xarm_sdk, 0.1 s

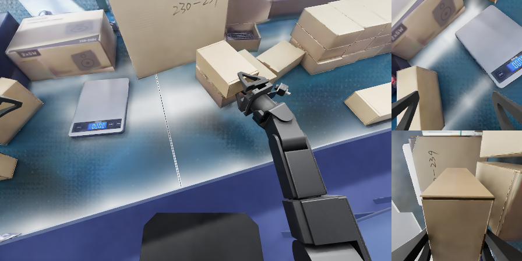R 612 -110 127, 87 50 0, 0 0 -100, 55. L 518 522 183, 64 -12 -76, -46 -85 -25, 99. Base. Camera 217 24 517, 50 0 -87, 0 -100 0
right.set_servo_cartesian([611.8, -109.7, 127.5, -90.1, 0.1, -60.0])
right.set_gripper_position(469)
left.set_servo_cartesian([518.1, 521.9, 182.7, -162.1, -36.8, -39.4])
left.set_gripper_position(840)
base.move(0.0, 0.0, 0.0)

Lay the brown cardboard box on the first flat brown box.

right.set_servo_cartesian([612.8, -114.4, 123.6, -90.3, 0.1, -60.1])
right.set_gripper_position(130)
left.set_servo_cartesian([518.8, 575.0, 185.4, -169.7, -33.7, -30.1])
left.set_gripper_position(848)
base.move(0.0, 0.1, 0.0)
